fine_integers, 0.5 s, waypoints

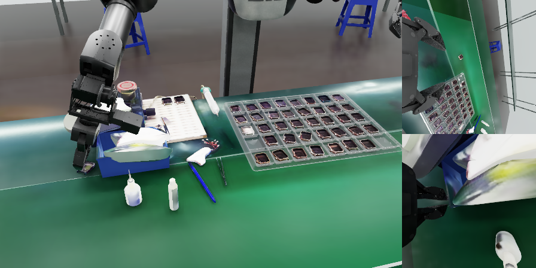R 420 -660 38, -9 -32 -94, 97 -23 -1, 11. L 267 459 247, 76 -28 -59, -36 -93 -2, 92. Camera 1150 -482 650, -78 18 -60, 22 98 0
42024,-66042,3752,22861,18049,-4096,1077,26711,45893,24722,26327,-5095,13377,9240

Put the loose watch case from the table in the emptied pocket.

41096,-65973,1584,22897,17999,-4082,1155,26711,45893,24722,26327,-5095,13377,9240
